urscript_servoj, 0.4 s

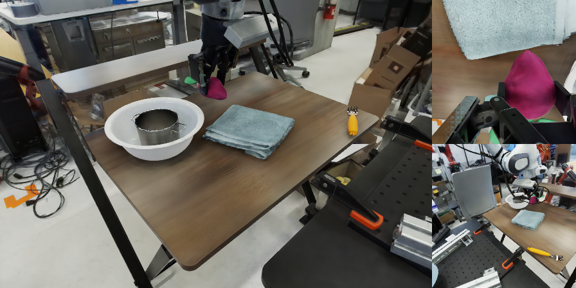R joints 33 43 -25 -103 32 152 -20, 684 97 100, 18 1 -98, -14 99 -2, 55. Camera 212 476 374, 62 -51 -59, -64 -77 -1
servoj([0.5702, 0.7577, -0.4423, -1.7997, 0.5522, 2.6446, -0.3465])
rq_move(94)

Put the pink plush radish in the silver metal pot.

servoj([0.6703, 0.6581, -0.3781, -1.9517, 0.6396, 2.9627, -0.3162])
rq_move(212)
